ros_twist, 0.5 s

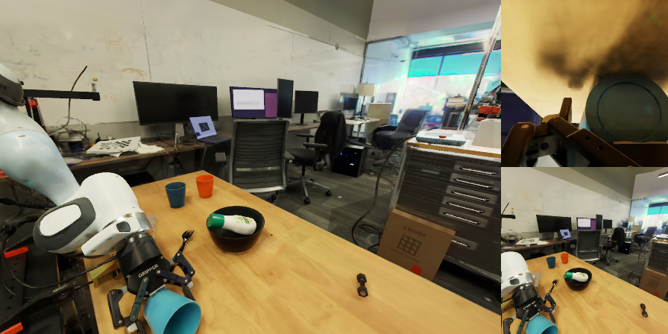R 353 -193 16, 10 -80 -60, 99 14 -1, 83. Camera 281 -483 407, 63 71 -32, 75 -66 1

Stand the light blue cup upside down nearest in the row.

twist: {linear: {x: 0.000, y: 0.005, z: 0.008}, angular: {x: 0.12, y: 0.01, z: 0.04}}
gripper: {position: 0.083}
